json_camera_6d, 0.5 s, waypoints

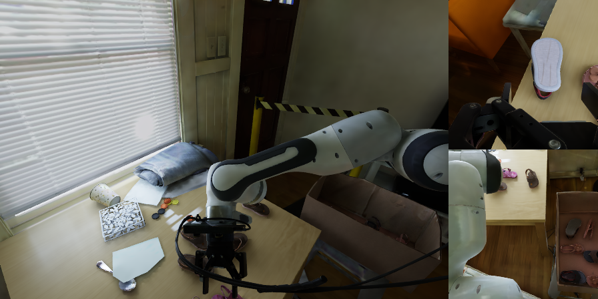R -11 372 558, -1 93 -36, -91 14 38, 79. Camera 754, 3 -85 -52
{"arm": {"position": [-0.011, 0.372, 0.558], "rotation": [-0.407, -0.330, -0.852, -0.914, 0.142, 0.381], "gripper": 0.079}}

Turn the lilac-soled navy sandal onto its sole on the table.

{"arm": {"position": [-0.022, 0.385, 0.565], "rotation": [-0.445, -0.313, -0.839, -0.895, 0.167, 0.413], "gripper": 0.078}}
